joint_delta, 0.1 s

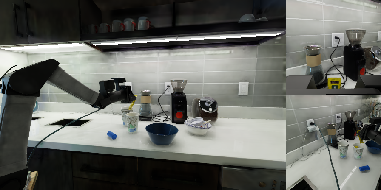R joints 26 101 67 41 4 0, 505 230 215, 92 36 12, 36 -93 -1, 22. Camera 176 -414 315, 52 85 -11, 85 -53 -1

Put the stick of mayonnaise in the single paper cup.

R502510490508497496496
